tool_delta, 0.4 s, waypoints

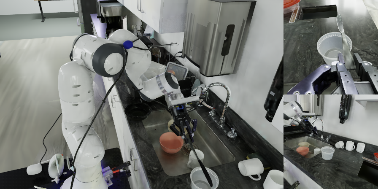R 214 664 674, 24 52 -82, -97 7 -24, 19. Camera 841, 0 53 85, 100 0 0

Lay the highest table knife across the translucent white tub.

R479498545508511491481
